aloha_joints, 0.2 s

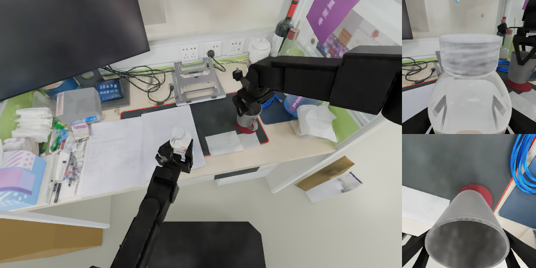R joints -65 23 97 -64 -81 -11 65, 626 -148 116, 0 0 -100, 55 -84 0, 84. L joints -13 -1 -13 88 -1 -4 15, 492 85 122, 96 -29 1, -29 -96 2, 55. Torso joints 20. Base. Camera 220 24 629, 50 0 -86, 0 -100 0
[-0.223, -0.021, -0.225, 1.535, -0.024, -0.063, 0.262, 0.55, -1.143, 0.408, 1.690, -1.116, -1.408, -0.188, 1.141, 0.84, 0.020, 0.000, 0.000, 0.000]

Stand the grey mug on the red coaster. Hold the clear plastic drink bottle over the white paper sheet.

[-0.215, -0.026, -0.230, 1.514, -0.027, -0.067, 0.268, 0.15, -1.127, 0.409, 1.665, -1.088, -1.397, -0.177, 1.147, 0.43, 0.020, 0.000, 0.000, 0.000]
